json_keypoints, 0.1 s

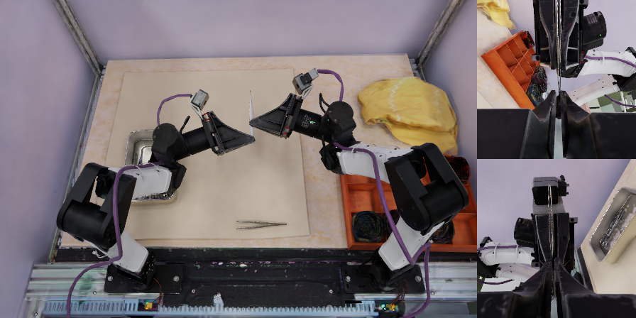R 326 11 255, 31 94 14, 41 0 -91, 2. L 290 33 238, 31 -94 13, -41 -1 91, 3. Camera -162 27 960, 48 3 -88, 1 -100 -3
{"right": {"points": [289.0, -101.9, 238.4, 321.5, 11.1, 264.9, 330.7, 11.1, 244.4]}, "left": {"points": [252.2, 145.7, 222.4, 284.9, 32.7, 248.7, 294.2, 32.8, 228.1]}}

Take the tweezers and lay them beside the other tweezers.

{"right": {"points": [288.4, -102.0, 238.9, 320.4, 11.2, 264.4, 328.5, 11.3, 246.1]}, "left": {"points": [251.6, 145.5, 221.2, 281.9, 32.6, 254.2, 297.1, 32.9, 220.1]}}
